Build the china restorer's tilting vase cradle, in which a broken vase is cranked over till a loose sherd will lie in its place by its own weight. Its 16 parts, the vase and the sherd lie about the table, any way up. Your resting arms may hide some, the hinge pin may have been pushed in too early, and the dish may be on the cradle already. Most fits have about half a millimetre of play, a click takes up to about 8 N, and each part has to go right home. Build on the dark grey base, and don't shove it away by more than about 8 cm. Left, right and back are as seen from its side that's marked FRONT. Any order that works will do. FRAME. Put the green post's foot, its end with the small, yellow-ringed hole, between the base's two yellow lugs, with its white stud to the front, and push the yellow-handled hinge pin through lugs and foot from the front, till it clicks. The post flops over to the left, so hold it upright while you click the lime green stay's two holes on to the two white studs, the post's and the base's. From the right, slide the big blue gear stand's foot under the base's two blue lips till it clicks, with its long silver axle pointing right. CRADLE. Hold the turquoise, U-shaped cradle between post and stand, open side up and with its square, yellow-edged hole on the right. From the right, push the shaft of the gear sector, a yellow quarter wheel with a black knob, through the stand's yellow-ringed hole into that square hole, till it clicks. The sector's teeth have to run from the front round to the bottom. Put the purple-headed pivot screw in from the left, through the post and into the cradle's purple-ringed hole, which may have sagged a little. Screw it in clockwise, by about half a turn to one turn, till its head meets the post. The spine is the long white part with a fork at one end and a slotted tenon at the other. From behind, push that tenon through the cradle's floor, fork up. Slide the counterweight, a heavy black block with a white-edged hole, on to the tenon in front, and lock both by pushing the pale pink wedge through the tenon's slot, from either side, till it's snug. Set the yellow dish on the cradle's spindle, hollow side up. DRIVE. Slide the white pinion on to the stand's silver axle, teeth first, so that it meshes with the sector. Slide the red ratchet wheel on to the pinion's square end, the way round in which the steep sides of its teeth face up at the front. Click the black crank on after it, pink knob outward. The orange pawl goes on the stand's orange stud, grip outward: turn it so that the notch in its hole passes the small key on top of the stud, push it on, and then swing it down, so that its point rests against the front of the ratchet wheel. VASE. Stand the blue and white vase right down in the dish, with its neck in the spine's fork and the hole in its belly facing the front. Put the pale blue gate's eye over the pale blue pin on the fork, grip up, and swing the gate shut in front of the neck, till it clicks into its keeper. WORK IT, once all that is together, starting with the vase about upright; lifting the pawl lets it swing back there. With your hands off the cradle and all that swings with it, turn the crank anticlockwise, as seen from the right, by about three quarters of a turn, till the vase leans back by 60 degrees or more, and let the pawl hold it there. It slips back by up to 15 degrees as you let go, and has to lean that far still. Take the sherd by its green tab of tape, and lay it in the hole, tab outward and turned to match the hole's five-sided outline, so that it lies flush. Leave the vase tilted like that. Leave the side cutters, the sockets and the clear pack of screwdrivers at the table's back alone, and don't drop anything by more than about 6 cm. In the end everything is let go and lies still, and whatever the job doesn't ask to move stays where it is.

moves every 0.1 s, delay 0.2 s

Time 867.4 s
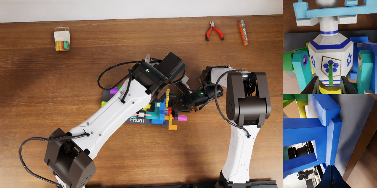C569 R530721318412537470539592501000 L505684325491594533598514488026

L500491502503500499500
L501497502
hold
hold
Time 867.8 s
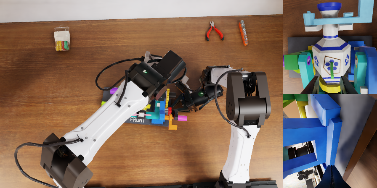C569 R530721318412537470539592501000 L506679325493592538599512489026

R505499499 L492489499500500500514
R510498499 L484476497500500500514
R513499499 L481471497500500500506
R515500500 L472473500
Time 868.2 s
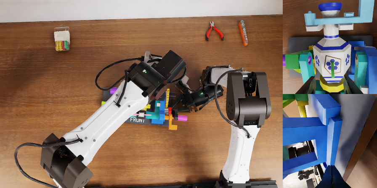C569 R530720318412536470538592500000 L505678324492592537599513489036

R516501499503498499500 L463481502
R514501499503497499500 L465491501
R515502499503497499540 L464500497496502502500
R514502498503497499540 L464509495494503503500
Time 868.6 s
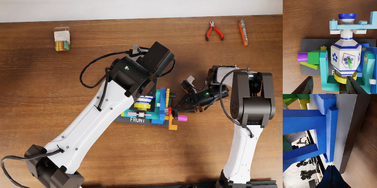C569 R535719317411536471538593498000 L496667326494590542599511492039

R514502498502498499522 L465512495493504502500
R510502498502498499500 L477512495494504501500
R508503499502498499500 L483511495495505501500
R508502498502497499500 L486511496495504500500
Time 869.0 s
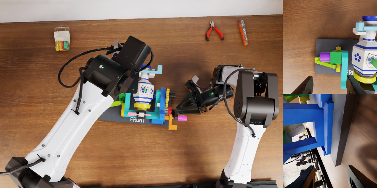C569 R539718317411536471538593499039 L484664326492590542599512494039

R508502498 L484512497494503500500
R508502499 L485511497495503500500
R506503499 L489512496495503500500
R505503499 L491512496495503500500
